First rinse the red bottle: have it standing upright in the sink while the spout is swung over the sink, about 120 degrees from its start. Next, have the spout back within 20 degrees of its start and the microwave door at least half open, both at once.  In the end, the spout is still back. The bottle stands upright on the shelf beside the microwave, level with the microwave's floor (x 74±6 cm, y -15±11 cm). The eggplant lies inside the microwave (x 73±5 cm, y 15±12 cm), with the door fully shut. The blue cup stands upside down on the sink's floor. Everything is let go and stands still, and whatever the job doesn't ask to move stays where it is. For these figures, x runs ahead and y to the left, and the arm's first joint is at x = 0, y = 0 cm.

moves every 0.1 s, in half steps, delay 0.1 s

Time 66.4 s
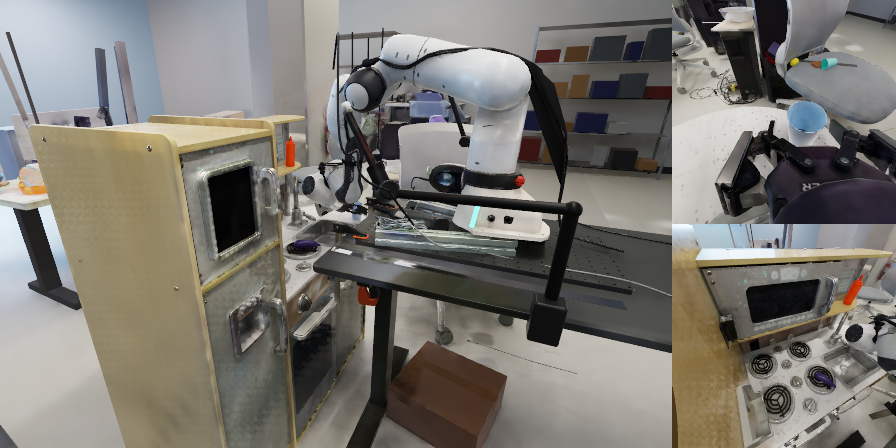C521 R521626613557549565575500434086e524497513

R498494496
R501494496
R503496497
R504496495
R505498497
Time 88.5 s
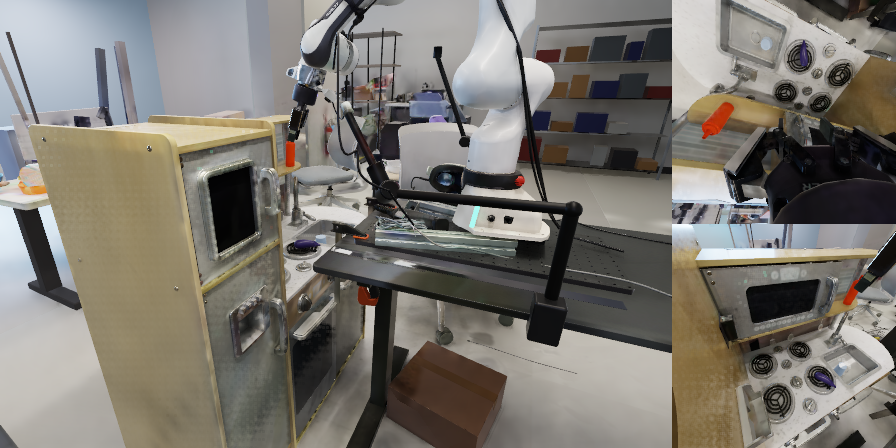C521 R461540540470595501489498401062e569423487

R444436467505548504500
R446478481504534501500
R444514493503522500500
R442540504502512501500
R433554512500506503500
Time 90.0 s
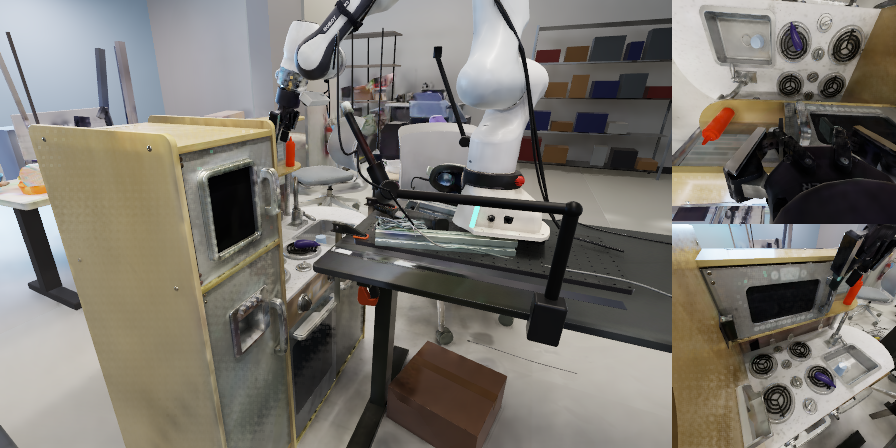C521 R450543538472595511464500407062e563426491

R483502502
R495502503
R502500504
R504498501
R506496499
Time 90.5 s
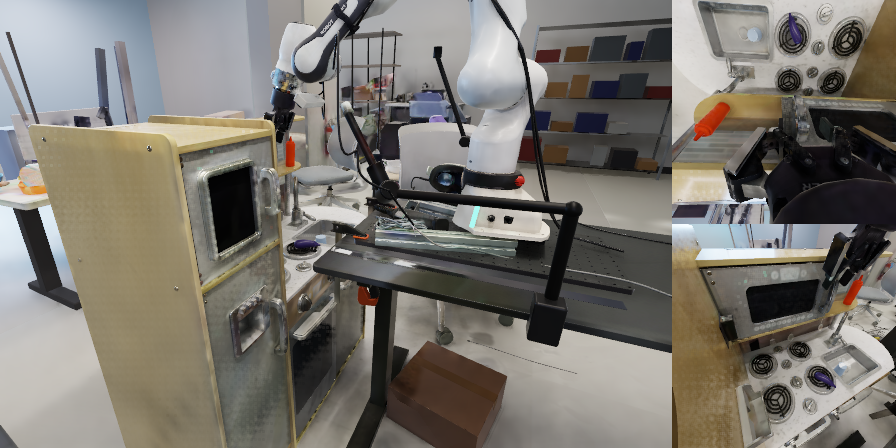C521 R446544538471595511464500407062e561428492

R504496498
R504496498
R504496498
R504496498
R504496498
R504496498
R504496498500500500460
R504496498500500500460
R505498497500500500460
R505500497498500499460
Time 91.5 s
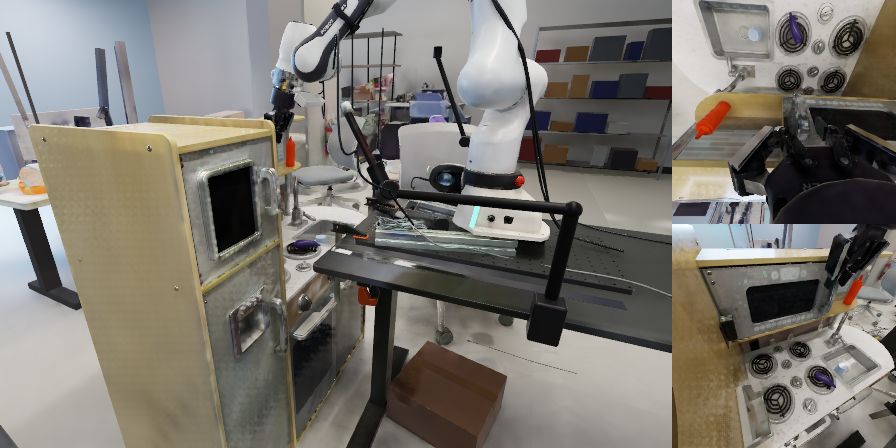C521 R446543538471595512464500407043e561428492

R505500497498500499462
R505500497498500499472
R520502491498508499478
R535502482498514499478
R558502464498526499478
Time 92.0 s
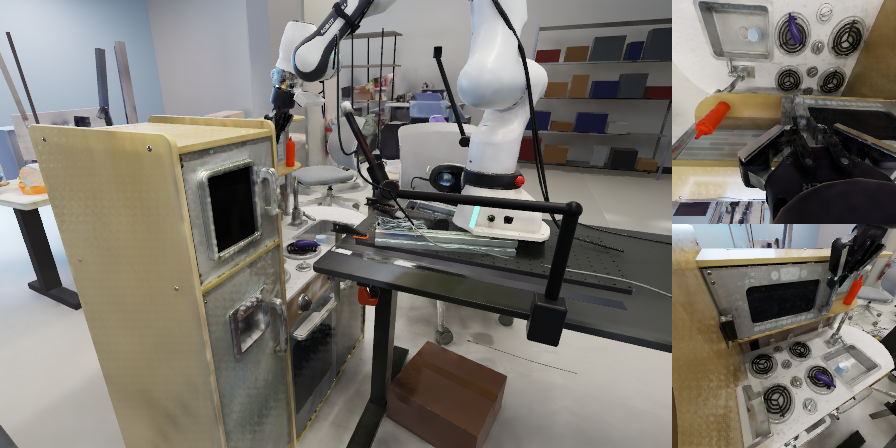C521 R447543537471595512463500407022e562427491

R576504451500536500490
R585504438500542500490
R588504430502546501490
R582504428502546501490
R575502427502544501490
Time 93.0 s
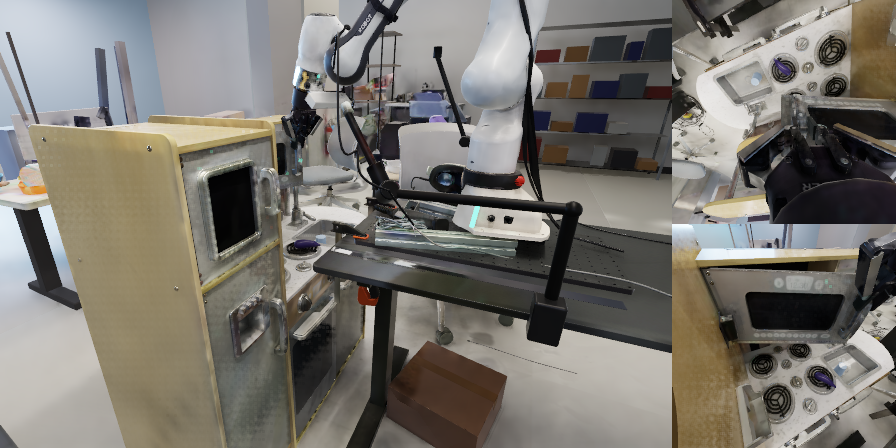C521 R468543518478595522429499430022e574419472

R507504501
R506504502
R506502502
R506502502
R506504502
R506504502
R506502502
R505502504
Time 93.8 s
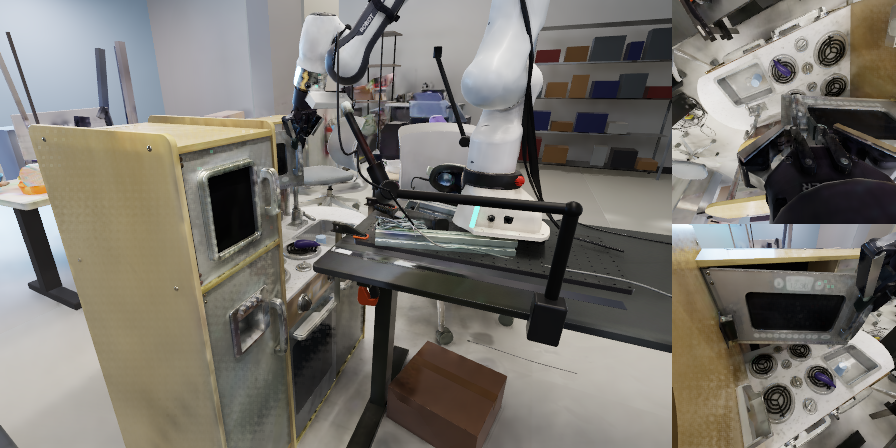C521 R468543518478595522428499431022e575419472

R505502504
R505502504
R505502504501500498534
R505502504501500498534
R505502504501500498533
R496494502500500500524
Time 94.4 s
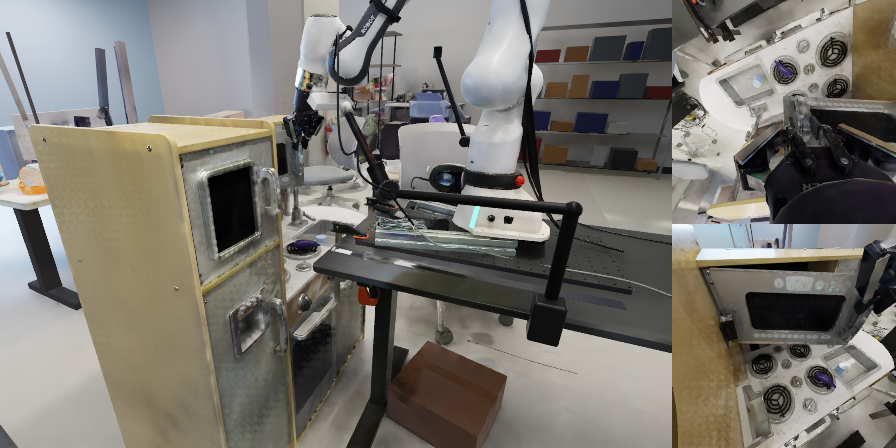C521 R470544518479595522428500431036e575419472

R487470497500500503515
R484448494500500503506
R486412491
R489384488
R473382501494492495500
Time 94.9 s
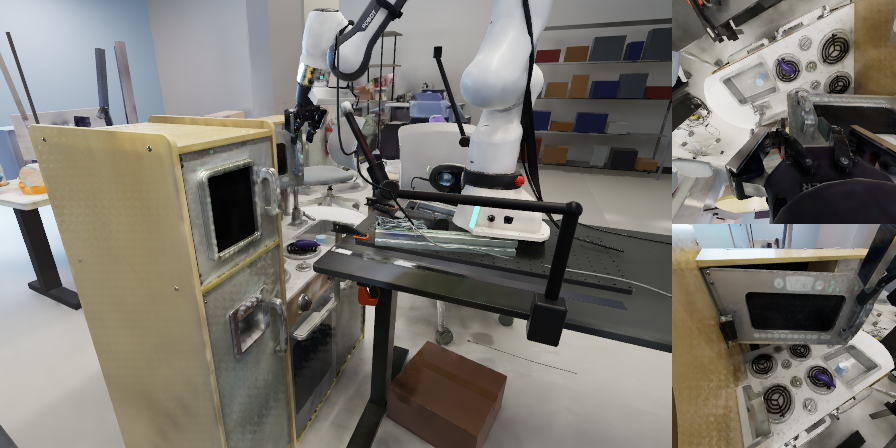C521 R471538520478595524426500432056e578419469

R456392516489488491500
R435434538483484486500
R417476556477482484500
R412540554476484483500
R411592549474484484500
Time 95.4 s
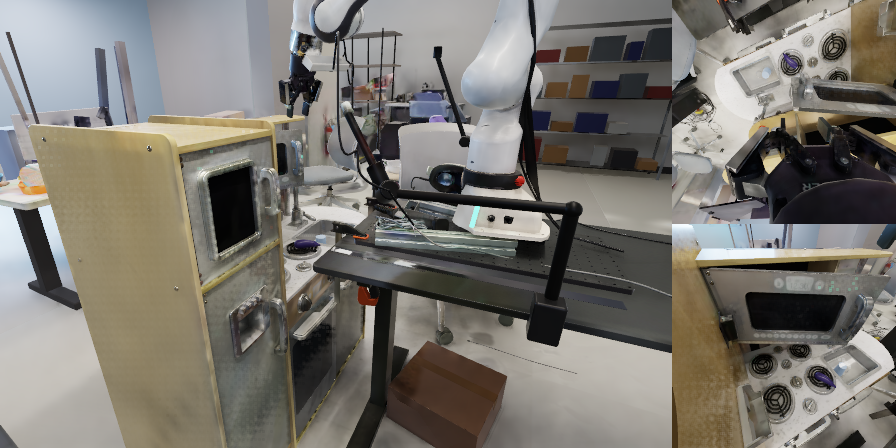C521 R467522527484596521429503429056e580418467

R447608508479484488500
R485602475485484493500
R518564440491482498500
R540526416496480502500
R555506395497478503500
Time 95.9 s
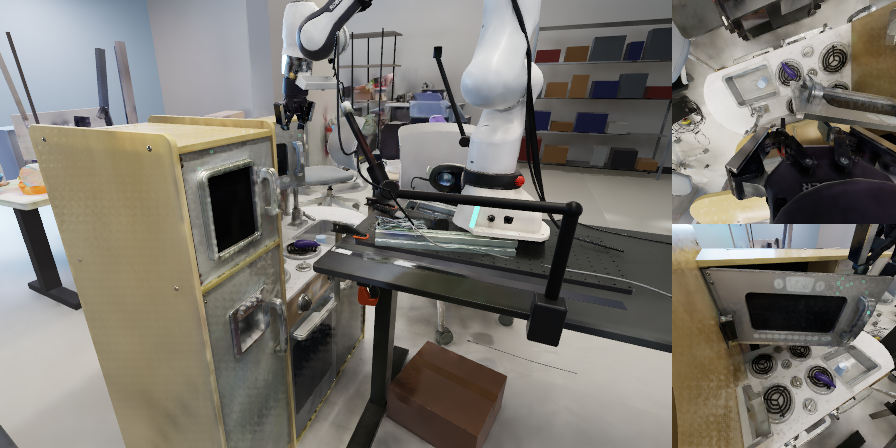C521 R465538527490599511434502425056e571421478

R562494383498476506500
R562490377498476506500
R557490376499476507500
R545490392501480506500
R531490406501482506500
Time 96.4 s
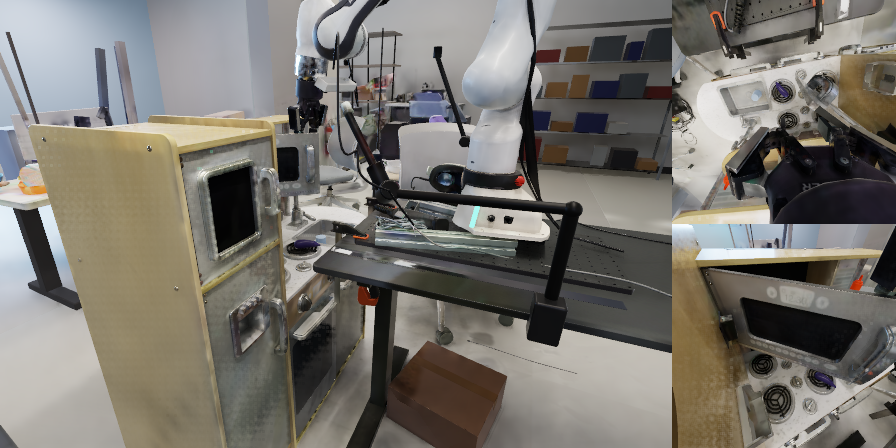C521 R476539508490599509443502418056e580418466

R518492422499484507500e550498464
R510492428496484507500e542500475
R502494434496486507500
R498494439496488507500
R491494454496490507500
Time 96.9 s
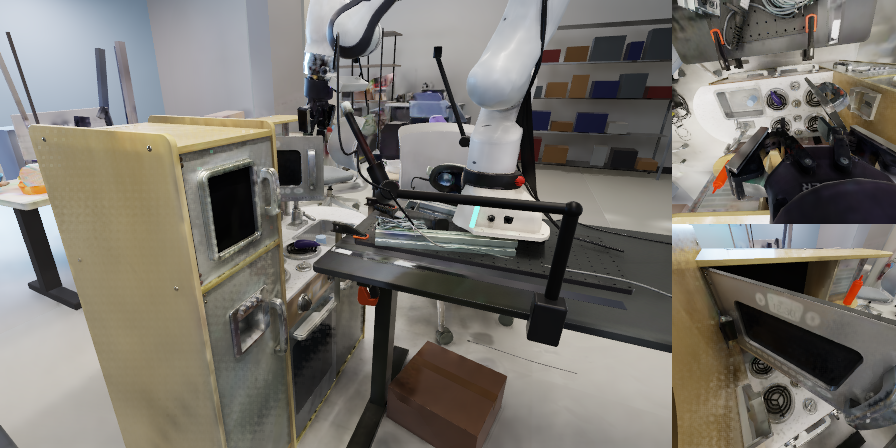C521 R482538496490599509449503414056e588418458

R488494467495492506500
R479500493495494506500
R470508514495494506500
R458524551495494506500
R447542581493492505500
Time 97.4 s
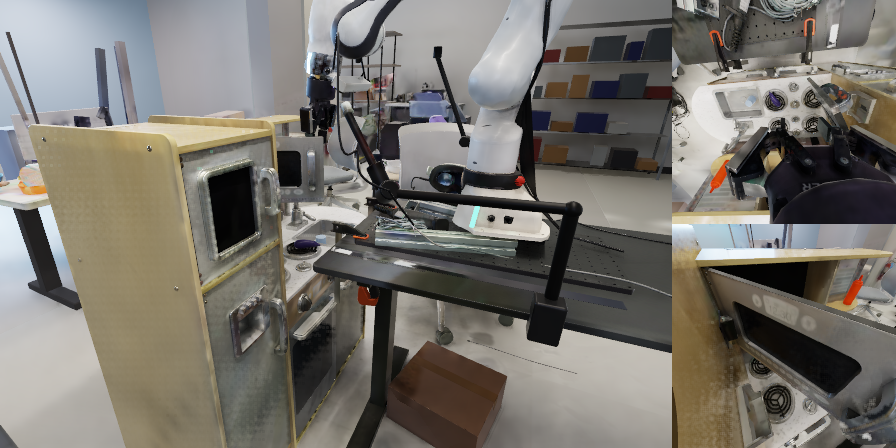C521 R483538495489599510450503413056e589418458

R443586595494484501500
R437622596493474499500
R439658577493466496500
R444678562491460495500
R445688551489458494500
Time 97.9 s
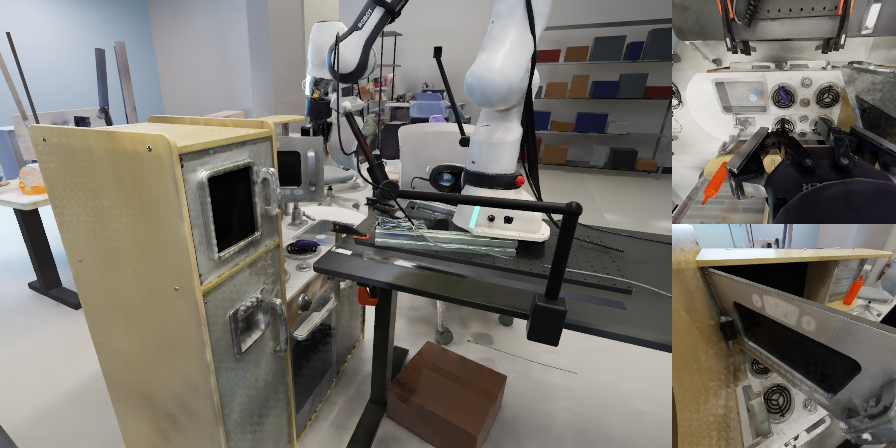C521 R481554511489599509459504409056e575420472

R448688548489458494500
R448688548491458495500
R448688551493458496500
R451676547494462498500
R453662542494464498500
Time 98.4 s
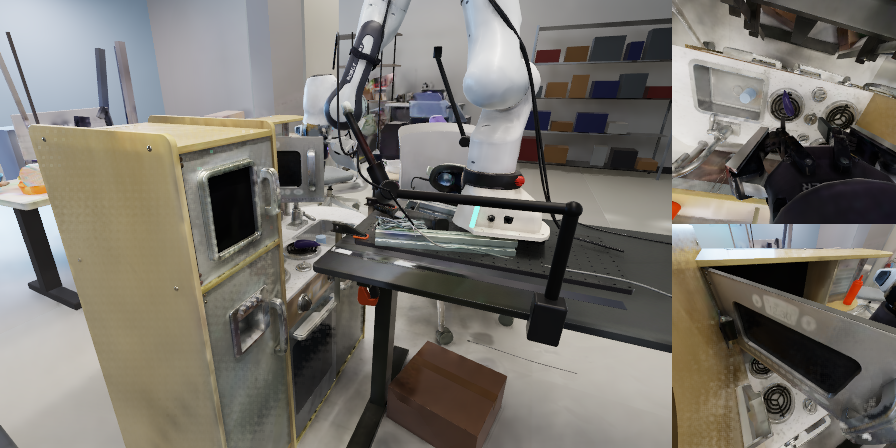C521 R479584520494600503482502402056e554432495

R456630531497472497500
R458602525497476500500
R462566515499484502500
R467542509500488503500
R471526504502492504500
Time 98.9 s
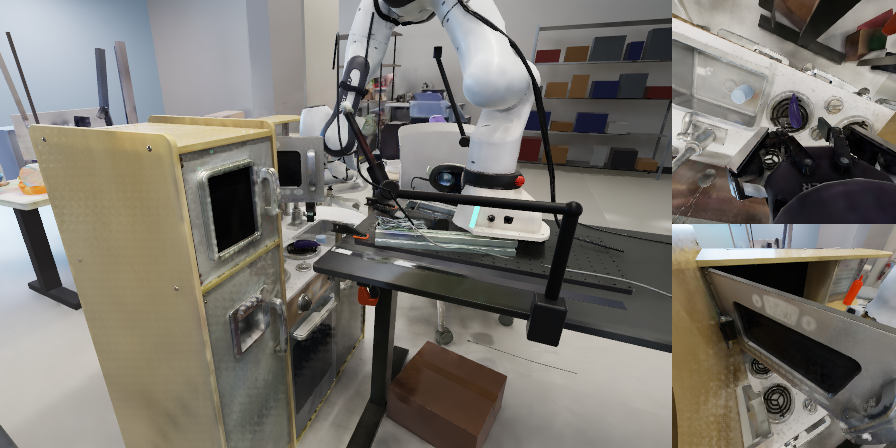C521 R476603525497600499494499400056e543446506

R475518502502494504500
R477518502502494504500
R479518501500494503500
R482518500
R487514500
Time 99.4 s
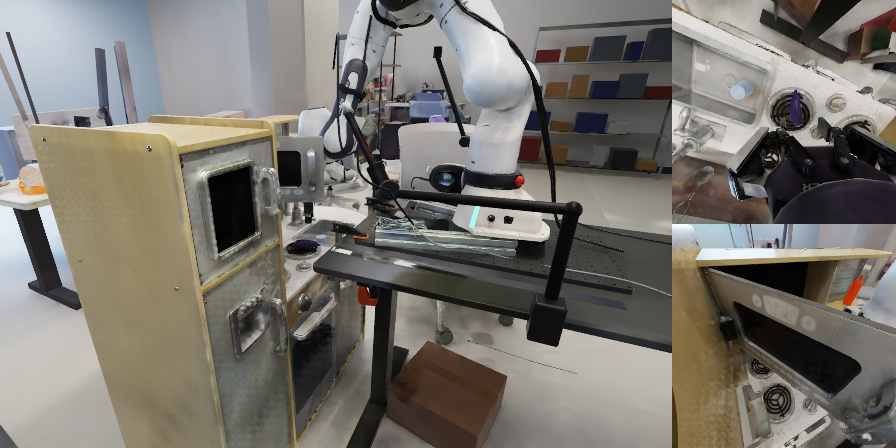C521 R474604525495600500497500400056e542448506

R492510501
R497504500
hold
R501496498
R501496498
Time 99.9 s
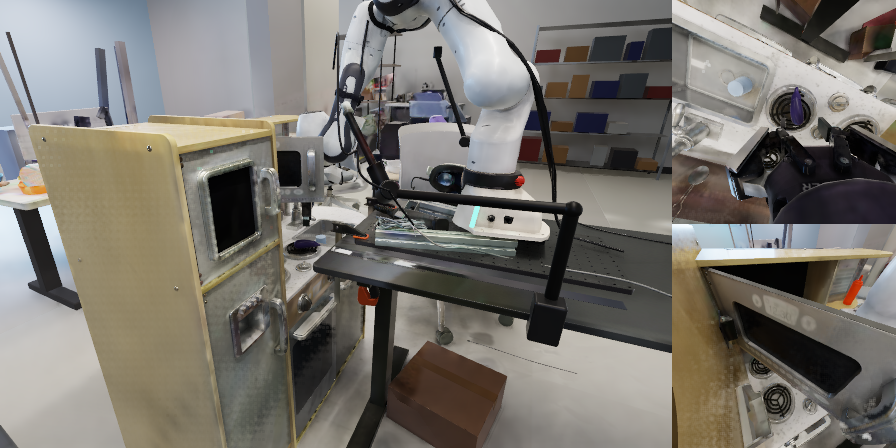C521 R473606525495600500498499400056e540450507

R501496498
R501496498
R501496498
R501496498
R501496498
R503496497
R501510498
R501526498
R501546498500498500500
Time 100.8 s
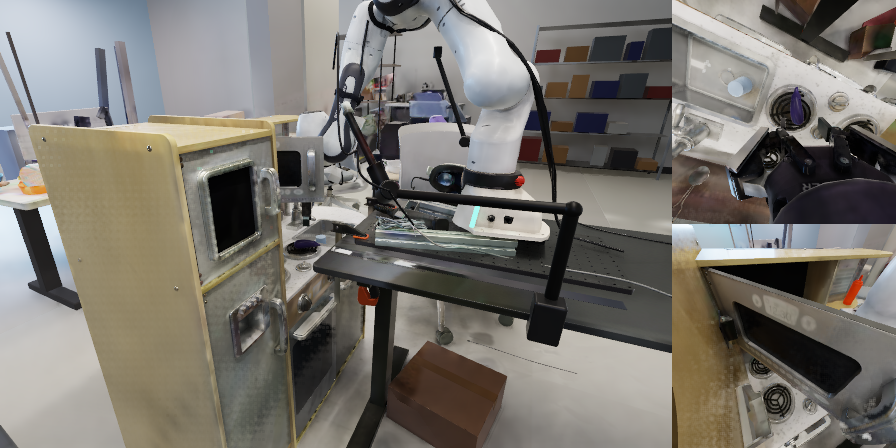C521 R473606525495600499498499400056e540451507

R498564499500496500500
R494578501
R492584504500496500500
R489584504502494501500
R488584505502494501500
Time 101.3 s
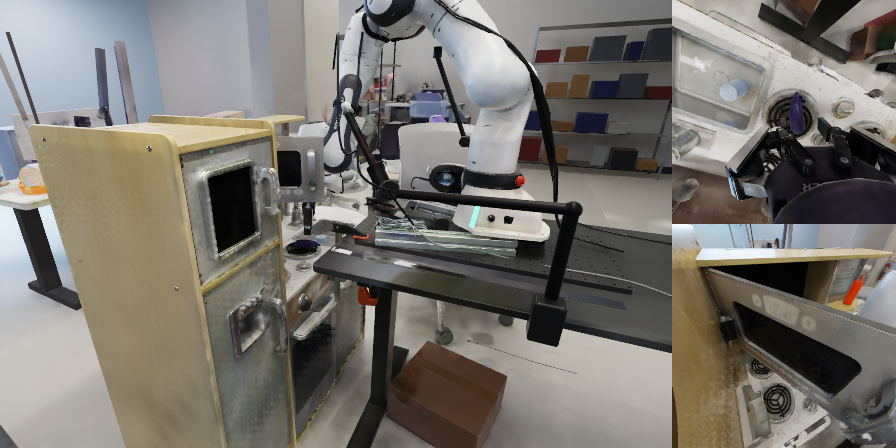C521 R473615524495600499499499400056e536456508

R489574507502494501500
R491566505
R492546506
R493532505
R495520506
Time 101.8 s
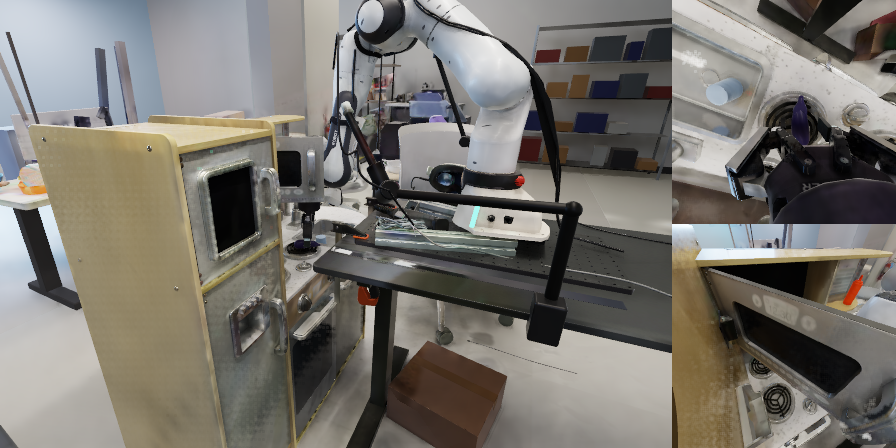C521 R472625524495600499500499400056e531464509

R496514505
R497512503
R500514503
R502514501
R500510500
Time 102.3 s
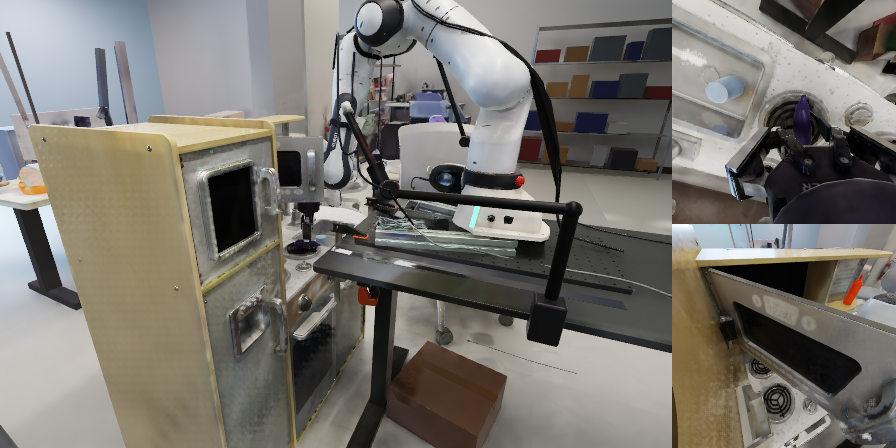C521 R472626525495600499502499400056e531466509

R498506499
hold
hold
hold
hold
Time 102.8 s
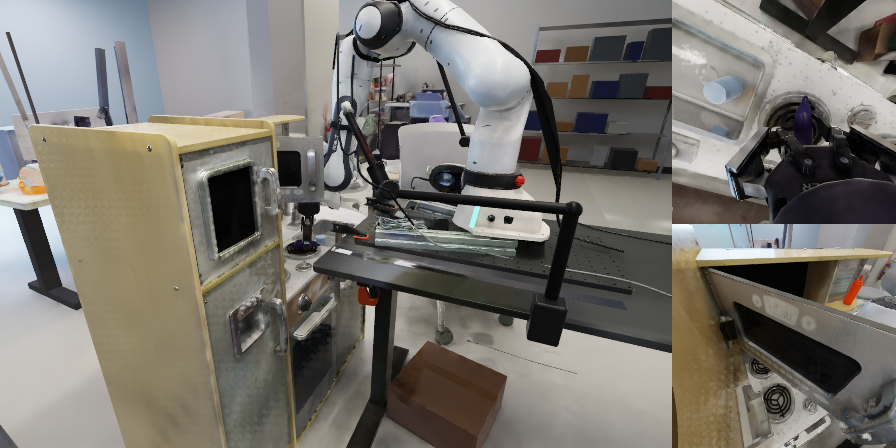C521 R472627525495600499502500400056e530467510

hold
hold
hold
hold
R502498501500500500460
R502498501500500500460
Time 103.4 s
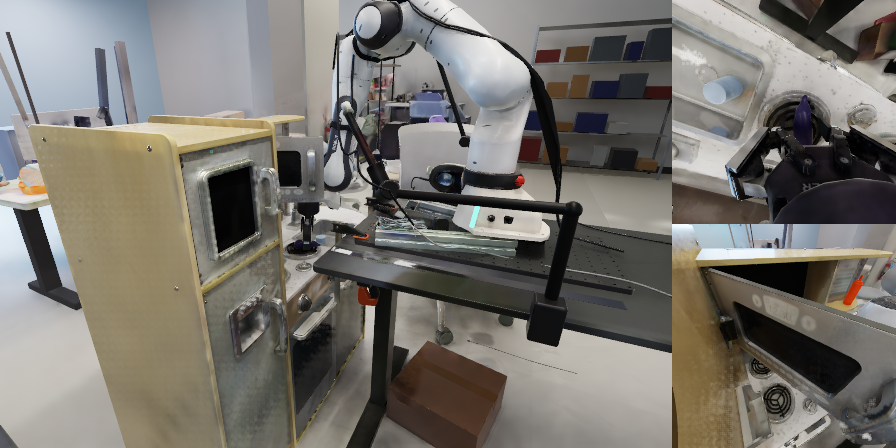C521 R472627525495600500502500400054e530467510

R502498501500500500460
R502498501500500500460
R502498501500500500468
R503498500501500498475
R503498500500500500475
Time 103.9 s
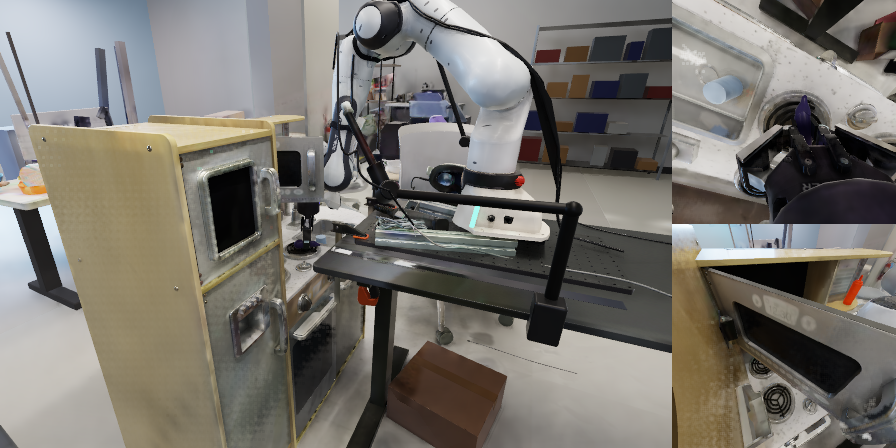C521 R472627525495600500502500400025e530467510

R503498500500500500475
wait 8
R501476498500498500490
R498456499500496500490
R496414499499494502490
R496380499499490504490
R486346499498490519490
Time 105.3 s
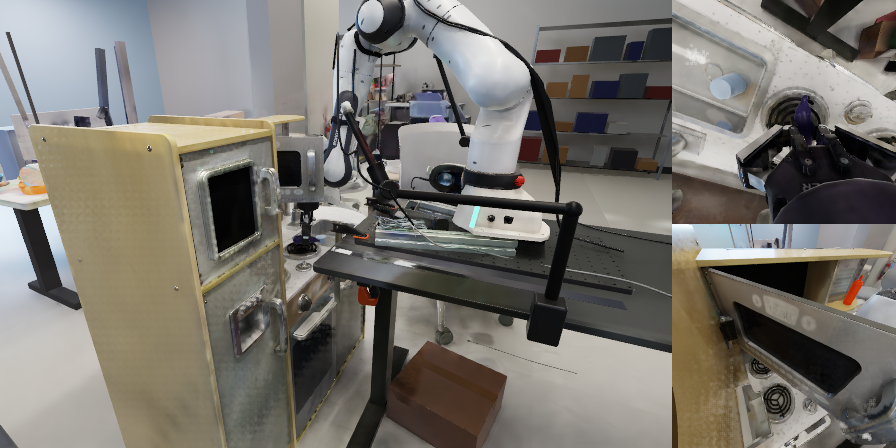C521 R470621525493600500502501400025e533462509

R481324505497490532490
R477324509496492543490
R474334512495494550490
R474352512497494551490
R470364511497496551490
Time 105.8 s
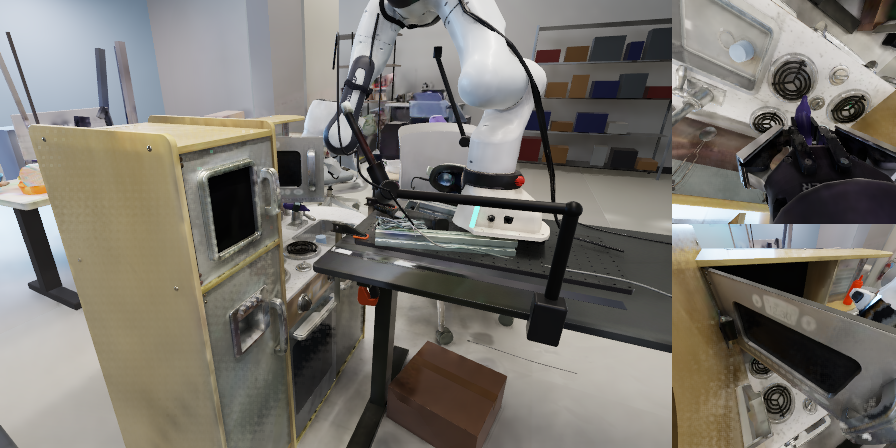C521 R463592526469595498505500400025e549446511

R463368511497496551490
R456364513498496553490
R442356517498496556490
R431348521499498561490
R403386514499498551490
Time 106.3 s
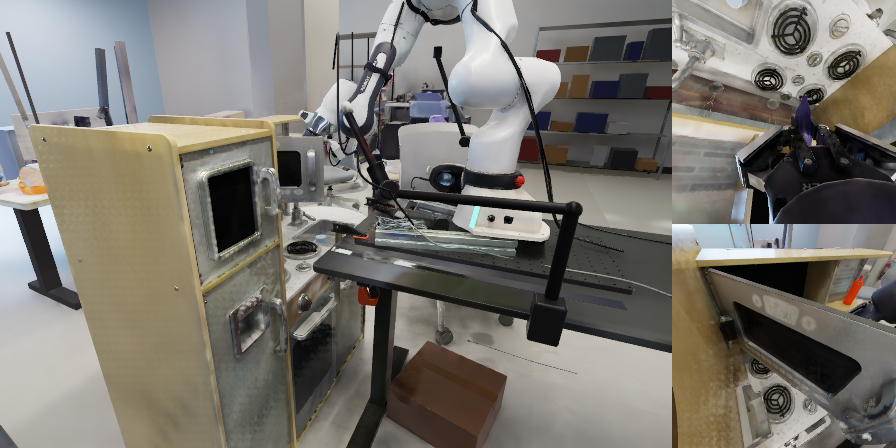C521 R456567527440580496506499400025e565442518

R380426505498500540490
R362470495500500526490
R347494494500500516490
R345512500502502510490
R346518505504502508490
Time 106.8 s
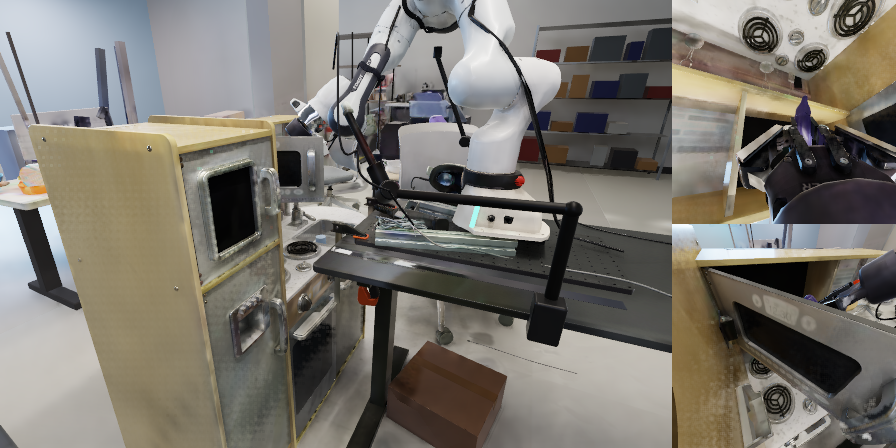C521 R439557522427568493507498400025e563446521

R368524516503502505490
R389526522503502505490
R415528531
R434530536
R452522536
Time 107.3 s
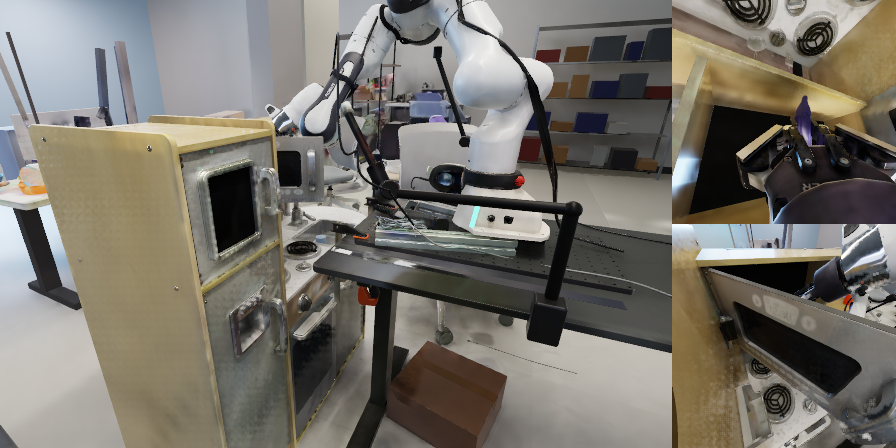C521 R421561518425566493508498400025e549453519

R464516535
R473510532
R477506531
R479506529
R480504528
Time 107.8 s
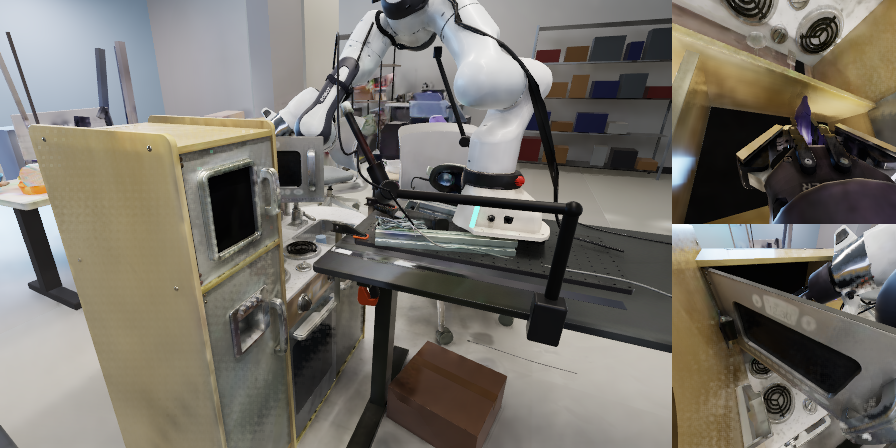C521 R418562520425566494507498400025e546457520

R481504523
R487504515
R494504508
R499504502
hold
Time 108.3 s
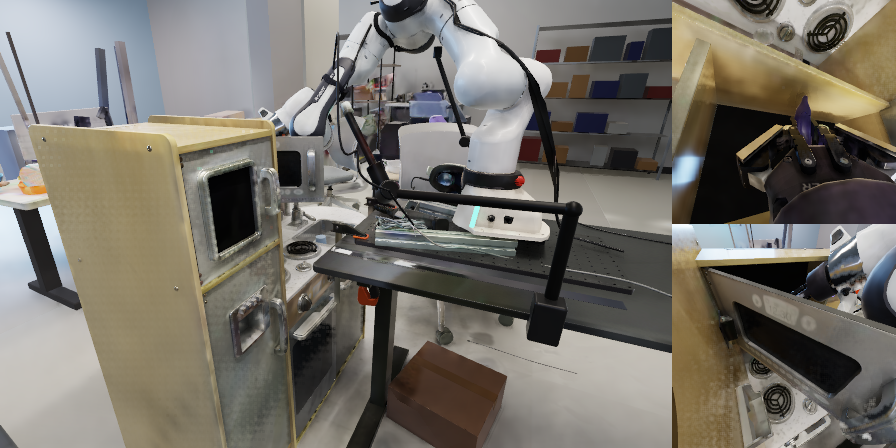C521 R415563523425566495506500400025e546458520

hold
hold
hold
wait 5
R503496500500500500521
R503496500500500500521
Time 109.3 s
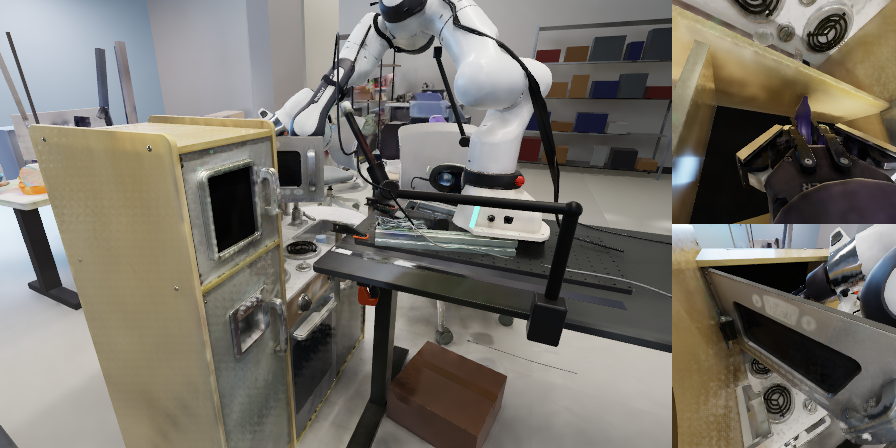C521 R415563523425566495506500400025e545459520

R503496500500500500521
R503496500500500500513
R518486500
R534478502
R566460505
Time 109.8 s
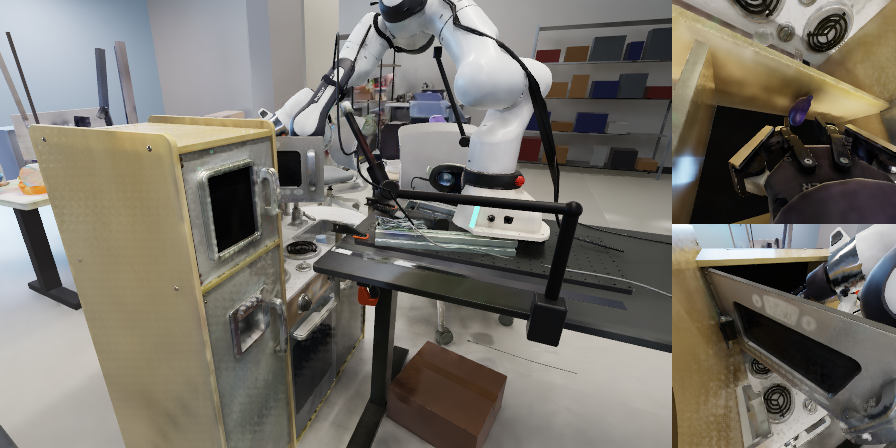C521 R416563523425566495506500400046e547458520

R592444508500500497500
R612428512499500492500
R624422513500500487500
R621426514500500482500
R612432512501500480500
